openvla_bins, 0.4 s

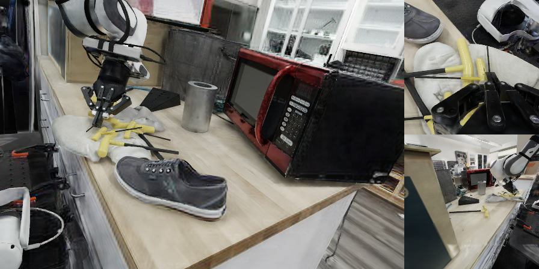R -260 -31 599, -17 92 -35, -98 -21 -7, 4. Camera 304, 19 -91 -38

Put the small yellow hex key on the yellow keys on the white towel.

128 128 128 128 128 129 0
